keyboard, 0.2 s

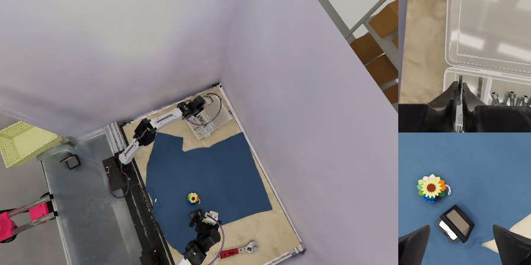R 26 1173 -190, 14 77 62, 94 9 -32, 89. L -18 1292 467, 32 83 46, 61 19 -77, 5. Camera 1313, 0 97 23, 100 0 0

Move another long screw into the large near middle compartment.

L> r23 s1 x5
